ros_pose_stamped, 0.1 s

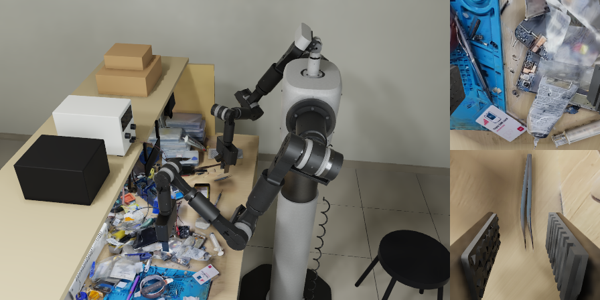R 350 -105 61, 8 6 -99, 57 -82 0, 30. L 482 439 118, -1 2 -100, 0 -100 -2, 80. Camera 111 1552 1314, 12 -82 -56, -99 -14 0
right_pose: {position: {x: 0.3504, y: -0.1050, z: 0.0613}, orientation: {x: -0.954, y: -0.296, z: -0.050, w: 0.017}}
right_gripper: {position: 0.0303}
left_pose: {position: {x: 0.4819, y: 0.4390, z: 0.1176}, orientation: {x: -1.000, y: 0.001, z: 0.005, w: 0.009}}
left_gripper: {position: 0.0800}

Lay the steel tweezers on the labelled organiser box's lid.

right_pose: {position: {x: 0.3508, y: -0.1050, z: 0.0616}, orientation: {x: -0.954, y: -0.296, z: -0.050, w: 0.017}}
right_gripper: {position: 0.0300}
left_pose: {position: {x: 0.4819, y: 0.4390, z: 0.1176}, orientation: {x: -1.000, y: 0.002, z: 0.004, w: 0.009}}
